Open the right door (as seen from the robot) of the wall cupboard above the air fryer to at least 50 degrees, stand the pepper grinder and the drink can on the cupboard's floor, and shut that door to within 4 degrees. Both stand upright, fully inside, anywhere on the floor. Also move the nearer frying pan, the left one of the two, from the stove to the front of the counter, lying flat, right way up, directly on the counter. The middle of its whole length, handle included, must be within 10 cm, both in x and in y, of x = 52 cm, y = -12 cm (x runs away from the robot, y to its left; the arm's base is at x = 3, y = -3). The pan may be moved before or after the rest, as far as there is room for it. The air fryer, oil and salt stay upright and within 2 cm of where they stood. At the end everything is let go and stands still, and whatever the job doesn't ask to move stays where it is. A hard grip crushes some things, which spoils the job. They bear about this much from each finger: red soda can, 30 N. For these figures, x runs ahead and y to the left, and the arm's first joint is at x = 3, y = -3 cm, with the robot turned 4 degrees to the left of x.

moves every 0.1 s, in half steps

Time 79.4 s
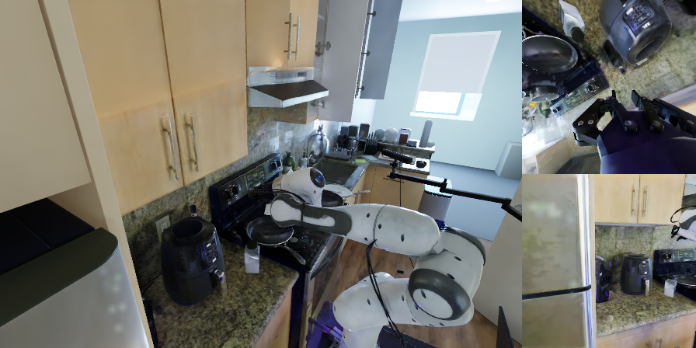C523 R490629482438553559421458455040e601605354

R544548531477510505500
R550554540474512504500
R538542530478508503500
R537544535479508505500
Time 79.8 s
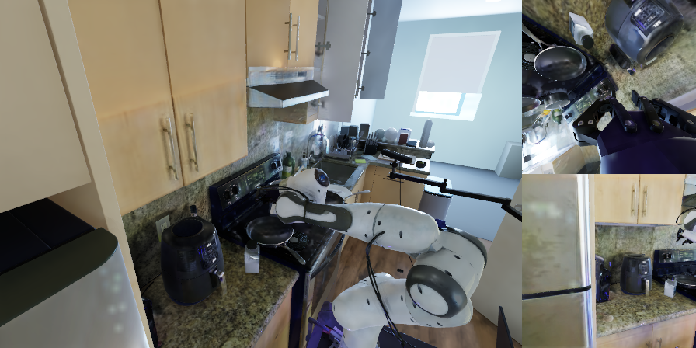C523 R498635487442557558419453465040e601605355

R536548539477508505500
R541558546473510506500
R527548539476508503500
R527550545476508503500
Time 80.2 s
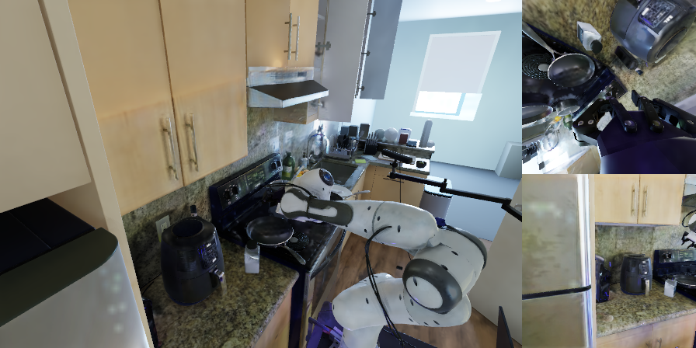C523 R505641492444561556418449474040e601604356

R527552547477510505500
R535558555473512506500
R525546546477508505500
R527548547477508505500
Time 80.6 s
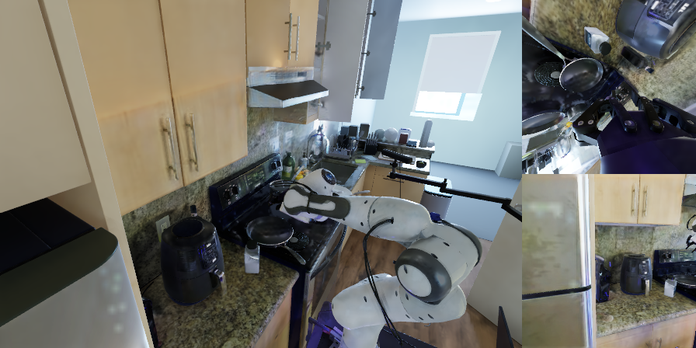C523 R513649498448566553417446486040e598602360

R528548549477508505500
R533552556473510506500
R521540546477506505500
R522540552477508505500
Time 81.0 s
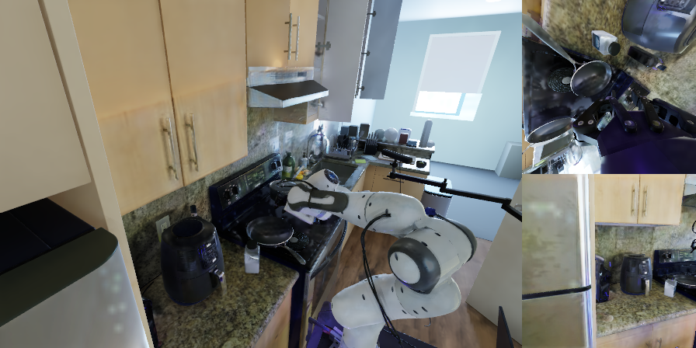C523 R520657504450571550417444496040e597599364

R523542556477508507500
R533550562473510508500
R522540552479508507500
R523542556477508507500
